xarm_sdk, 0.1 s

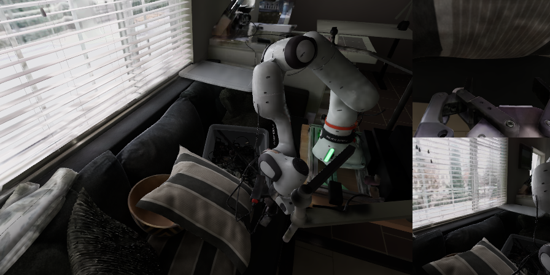R 229 349 174, 27 0 -96, 0 -100 0, 88. Camera 219 1042 1080, 29 -75 -59, -93 -36 0
arm.set_servo_cartesian([229.2, 349.1, 174.0, -179.9, -15.8, 0.1])
arm.set_gripper_position(850)

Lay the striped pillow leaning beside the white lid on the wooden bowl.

arm.set_servo_cartesian([242.1, 349.9, 166.4, -180.0, -18.3, 1.0])
arm.set_gripper_position(846)
